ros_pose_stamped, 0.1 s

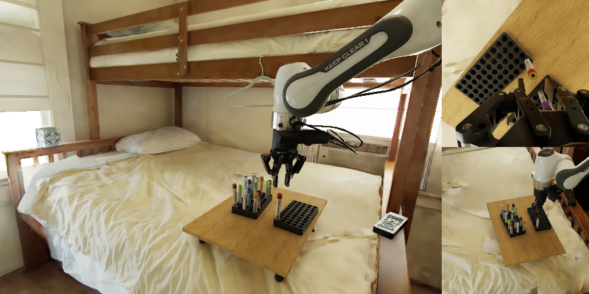R 553 -23 355, 2 -2 -100, 58 81 -1, 34. Camera 194 599 617, 69 -69 -22, -70 -71 3
pose: {position: {x: 0.5527, y: -0.0228, z: 0.3552}, orientation: {x: 0.305, y: 0.952, z: -0.007, w: 0.012}}
gripper: {position: 0.0344}

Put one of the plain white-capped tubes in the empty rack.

pose: {position: {x: 0.6114, y: -0.0557, z: 0.3660}, orientation: {x: 0.289, y: 0.957, z: -0.001, w: -0.007}}
gripper: {position: 0.0345}
